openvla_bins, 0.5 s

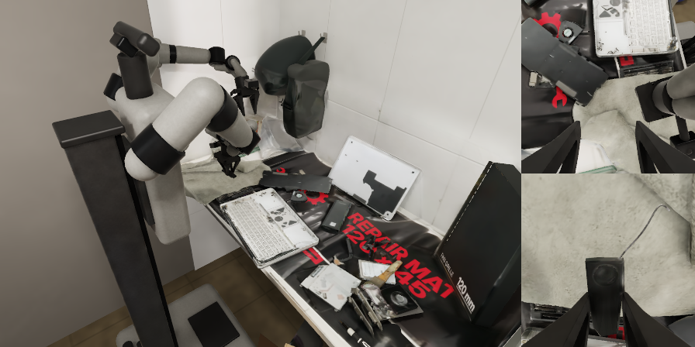R -128 -8 1305, -1 82 57, 77 -36 53, 25. L -44 -238 1236, 22 97 8, -91 23 -34, 44. Camera 802, 0 -83 -56

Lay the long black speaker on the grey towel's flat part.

128 141 138 129 128 127 29 128 128 128 128 128 128 127
